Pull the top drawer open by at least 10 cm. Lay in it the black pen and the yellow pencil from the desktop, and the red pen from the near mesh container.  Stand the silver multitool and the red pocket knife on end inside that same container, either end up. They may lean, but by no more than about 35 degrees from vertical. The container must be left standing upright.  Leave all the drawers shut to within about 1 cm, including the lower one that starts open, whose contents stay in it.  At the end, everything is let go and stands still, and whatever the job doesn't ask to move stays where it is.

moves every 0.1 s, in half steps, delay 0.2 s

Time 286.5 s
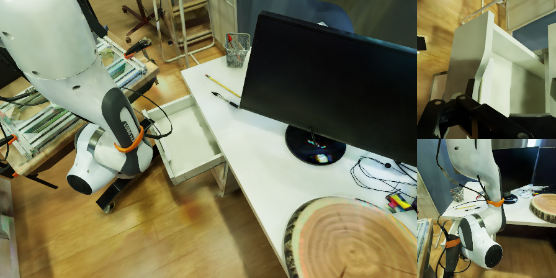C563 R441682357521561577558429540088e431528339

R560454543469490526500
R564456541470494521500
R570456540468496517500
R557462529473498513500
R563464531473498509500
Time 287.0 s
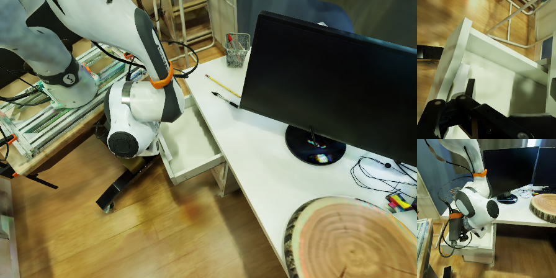C563 R452675367501573568564447555088e431516358

R567464533472500506500
R576464537471502505500
R564468529473502504500
R569466533475502503500
R576464534473502502500
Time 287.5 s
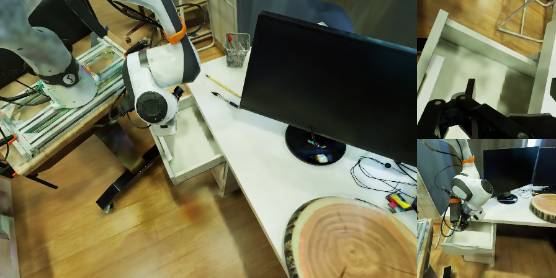C563 R463671375495581558565459564088e428511369

R588462537470502502500
R579466532476502501500
R583466537476502501500
R586466536474502500500
R594464539472504499500
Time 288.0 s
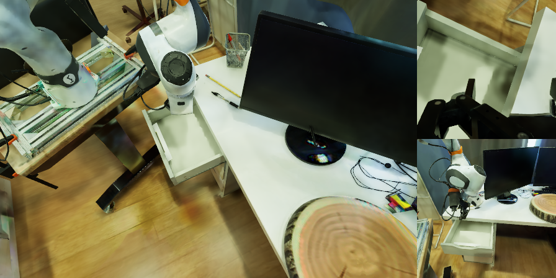C563 R474666382492588546565469570088e425508376

R584468535478504498500
R586468541478504498500
R588466540475504498500
R598464544472504499500
R585470538478504498500
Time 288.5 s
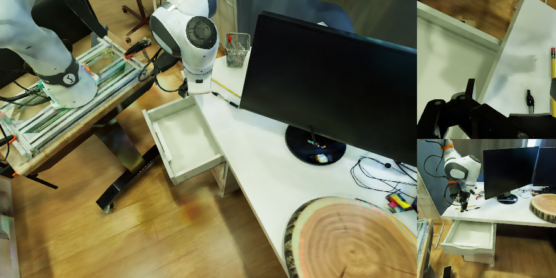C563 R485662389490593535565480574088e424507382

R587472539478504498500e511508524
R583476537478504498500
R583478534479504499500
R578482538482502498500
R564488534486502500500
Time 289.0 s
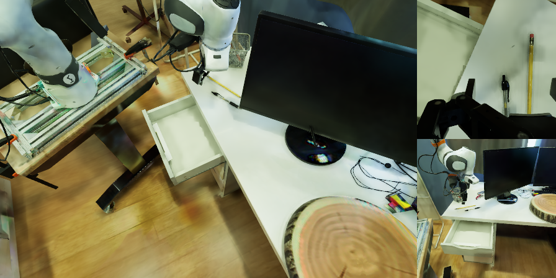C563 R497657395489597522564490576088e424507386

R555490528487504501500
R550490522490504501500
R546490520490504501500
R543490518490502501500
R540490519493502500500
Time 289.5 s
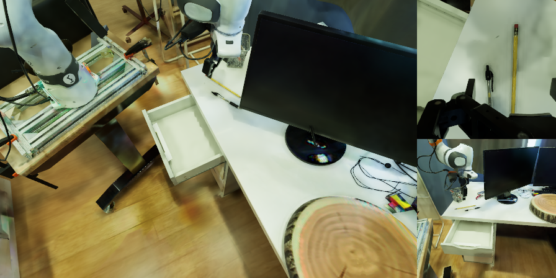C563 R504655400489598515564496577088e426509389

R539490520493504500500
R538490519493504500500
R536490518493504500500
R530492517494502498500
R526494514
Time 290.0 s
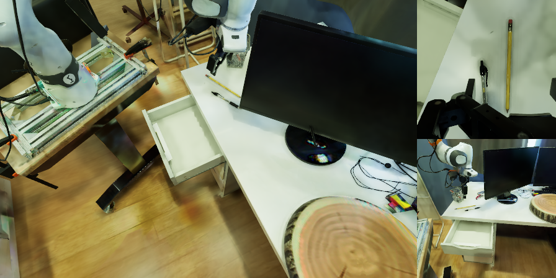C563 R508654401488599512564498577088e427510391

R523494512
R521494511
R521494511
R521494511
R519496512
R512498508
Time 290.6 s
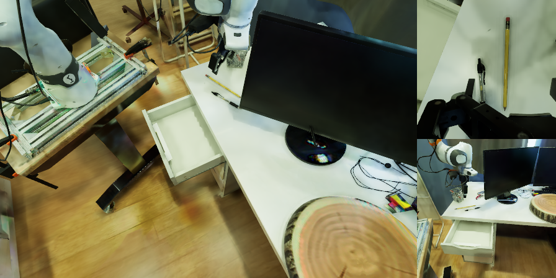C563 R509653402489599510564499577088e428511391

R506500502
hold
hold
hold
hold
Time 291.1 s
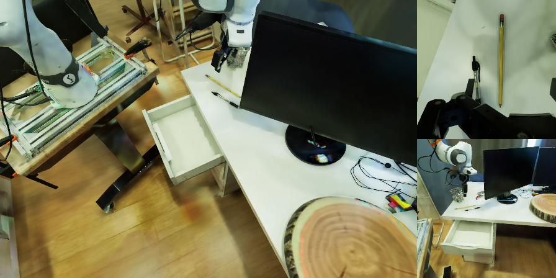C563 R512653403489599509565500576088e429511392

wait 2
R499528502498500496460
R499558502493500493460
R499564502492500490460
R499584502491500487460
R498588503490500486465
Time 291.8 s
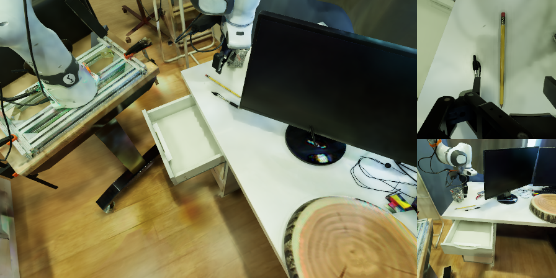C563 R512656403490599508565501576071e430513393

R499586502490500486474
R498568503493500488483
R499556502495500490492
R502544501496500491500
R502538501496502491500
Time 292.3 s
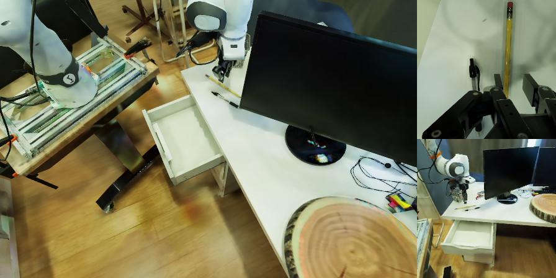C563 R511671403495600502564502577031e436519398

R501530503498502492500
R501526503500502493500
R500524504
R502522504
R502522504
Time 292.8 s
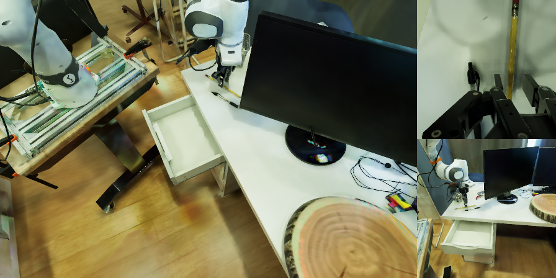C563 R511677403497600500564502577031e439523400

R504522505
R505520503
R507516504
R507510504503502495500
R508506505503502495500
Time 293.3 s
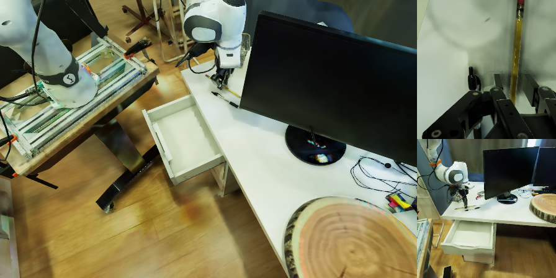C563 R511680403497600499563503577031e440525400

R508504505503502495500
R508504505503504495500
R507504504503504495500
R505504503502504497468
R502504501503502499468
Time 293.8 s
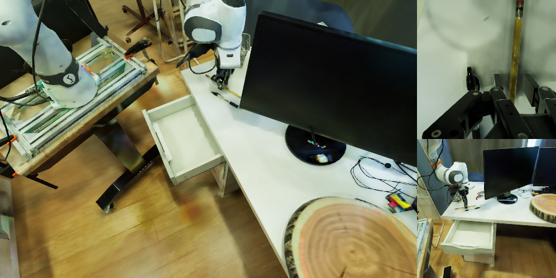C563 R511681403498600499563502577031e441525400

R500502500503500499471
R500500500501500498481
R500498500500498500490
R497498501500498500493
R497498501500498500493
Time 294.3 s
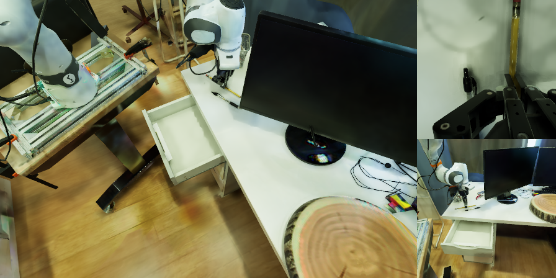C563 R512681403500600500565500576007e441526400

R497498501500498500493
hold
hold
hold
hold
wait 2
